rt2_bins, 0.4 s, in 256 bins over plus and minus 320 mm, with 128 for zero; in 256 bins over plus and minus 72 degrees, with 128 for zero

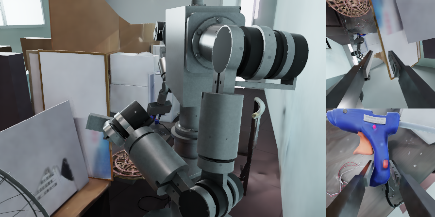R 81 -622 72, 13 -43 -89, -97 -26 -2, 27. L 334 42 359, 8 -96 -27, 95 0 30, 26. Base. Camera 281 876 704, -15 -93 -34, -99 16 0

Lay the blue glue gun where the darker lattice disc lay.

0 179 93 128 111 124 117 255 128 128 128 128 128 128 172 128 128 128
